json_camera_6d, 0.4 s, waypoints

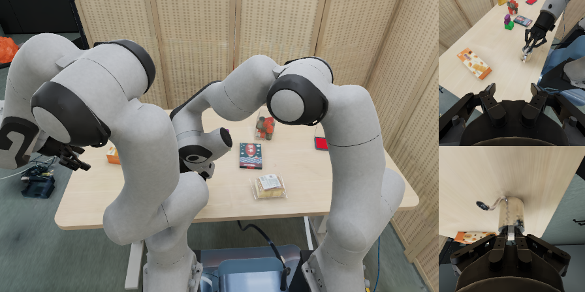R -200 117 1114, -68 44 58, -18 67 -72, 14. L -452 44 982, 49 41 77, 51 58 -63, 82. Camera 927, 0 -74 -68
{"right": {"position": [-0.200, 0.117, 1.114], "rotation": [0.708, 0.600, 0.372, -0.185, 0.666, -0.722], "gripper": 0.014}, "left": {"position": [-0.452, 0.044, 0.982], "rotation": [0.708, -0.703, -0.077, 0.510, 0.583, -0.632], "gripper": 0.082}}

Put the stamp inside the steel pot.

{"right": {"position": [-0.201, 0.117, 1.113], "rotation": [0.708, 0.600, 0.373, -0.185, 0.667, -0.721], "gripper": 0.003}, "left": {"position": [-0.452, 0.044, 0.982], "rotation": [0.706, -0.704, -0.076, 0.511, 0.581, -0.634], "gripper": 0.082}}
